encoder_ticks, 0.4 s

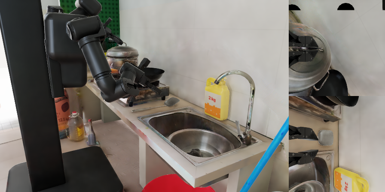R joints -15 -28 45 -121 -64 34 -67, 473 -62 304, 79 4 -62, 5 -100 0, 31. L joints -54 120 -58 -106 71 13 -29, 452 556 574, 79 -15 -59, -41 -85 -33, 8. Camera -194 -1249 709, 41 86 -30, 90 -43 0
1873,1724,2561,672,1320,2435,1286,31,1435,3412,1387,843,2856,2198,1712,8

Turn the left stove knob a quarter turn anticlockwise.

1873,1724,2561,672,1320,2435,1286,33,1429,3434,1381,836,2863,2192,1700,37
